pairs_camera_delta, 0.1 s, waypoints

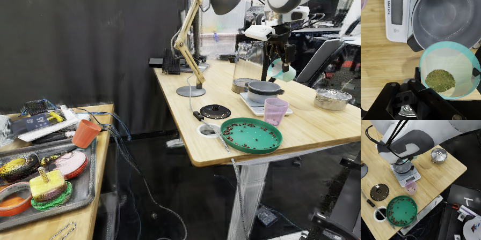R 387 -204 755, 29 80 53, -18 -50 85, 72. Camera 350, -1 -87 -49

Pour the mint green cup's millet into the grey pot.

position x=+7 y=-2 z=+18 rotation rx=-0.8 ry=+3.9 rz=-1.8 grip=-12
